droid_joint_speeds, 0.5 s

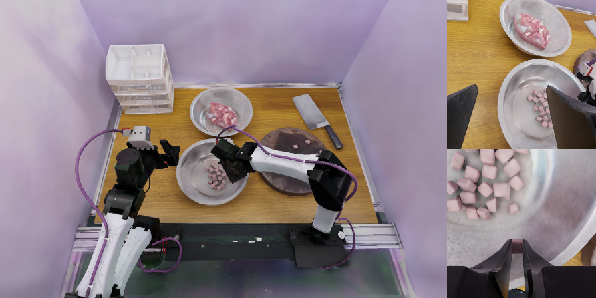R joints 57 104 74 -43 11 25, 214 -3 72, 31 15 -94, 50 -86 3, 13. L joints -11 30 36 -19 4 -17, 251 236 247, 94 -25 -25, -17 -94 30, 86. Camera -169 45 965, 50 -1 -87, -1 -100 0

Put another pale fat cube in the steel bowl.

[0.01, 0.06, -0.07, 0.14, 0.00, 0.01, 1.00, 0.00, 0.00, 0.00, 0.00, 0.00, 0.00, 0.00]
